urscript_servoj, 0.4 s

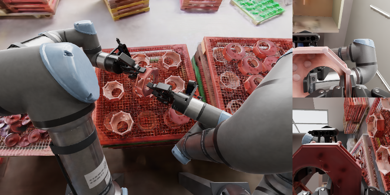R joints -47 -130 -137 80 105 88, 452 31 239, 52 85 -12, -6 -10 -99, 44. L joints -80 -135 -77 -175 44 109, 478 62 323, -47 -82 32, 16 27 95, 12. Camera 184 54 762, 39 -1 -92, -1 -100 1
servoj([-0.8139, -2.2698, -2.3986, 1.3993, 1.8389, 1.5296]) # right
rq_move(127) # right
servoj([-1.3879, -2.3635, -1.3359, -3.0498, 0.7639, 1.9097]) # left
rq_move(220) # left

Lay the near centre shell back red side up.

servoj([-0.8202, -2.2522, -2.4262, 1.3882, 1.8443, 1.5222]) # right
rq_move(243) # right
servoj([-1.3322, -2.3607, -1.3282, -2.9588, 0.7889, 1.8175]) # left
rq_move(173) # left
